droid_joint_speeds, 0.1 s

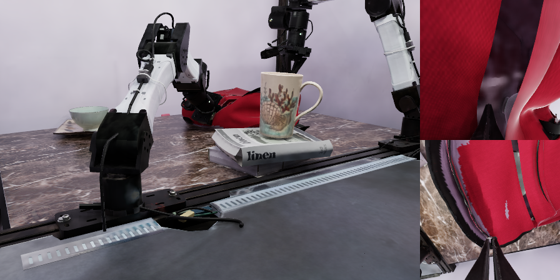R joints 18 111 108 -83 -5 -61, 365 -286 168, 3 12 -99, 97 -24 0, 8. L joints -41 152 123 -9 17 -67, 483 -81 24, 37 -71 -60, 12 -60 79, 0. Camera -552 563 269, 83 -49 -25, -51 -86 -1

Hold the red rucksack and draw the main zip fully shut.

[-0.01, 0.02, 0.04, -0.03, -0.01, 0.01, 1.00, 0.00, 0.00, 0.03, -0.03, 0.00, 0.00, 1.00]
